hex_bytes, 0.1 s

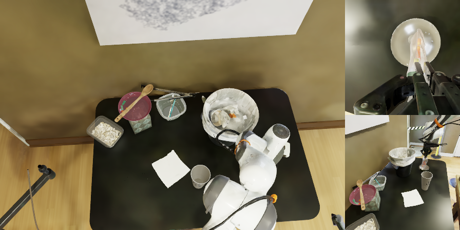R 424 1409 478, 0 100 -1, -51 1 86, 9. Camera 1602, 0 89 46, 100 0 0

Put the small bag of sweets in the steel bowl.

8037F5856800800800FF3
